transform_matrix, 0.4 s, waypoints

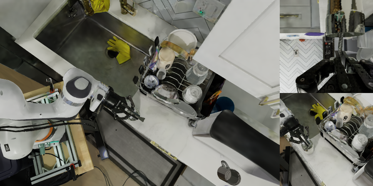R 484 -122 380, 59 -74 -32, 78 62 0, 11. Camera 473 -203 1171, 8 22 -97, 94 -34 0
matrix: -0.201 0.782 0.590 0.484 0.251 0.623 -0.741 -0.122 -0.947 -0.001 -0.322 0.380; gripper: 0.011

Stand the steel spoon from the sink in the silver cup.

matrix: -0.203 0.784 0.587 0.489 0.251 0.621 -0.742 -0.120 -0.946 -0.004 -0.323 0.375; gripper: 0.000
